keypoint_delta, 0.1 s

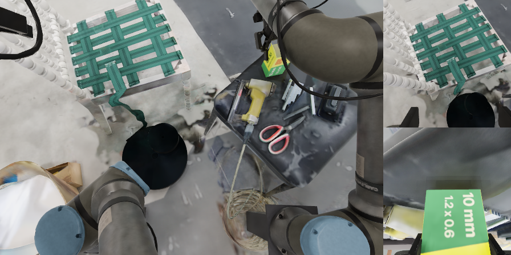R 300 685 509, 17 64 -75, 98 -1 21, 68. L -353 327 307, 1 88 48, 100 1 -4, 88. Camera 759, -2 95 33, 100 2 0

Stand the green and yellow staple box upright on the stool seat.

R498511499535498507468499493
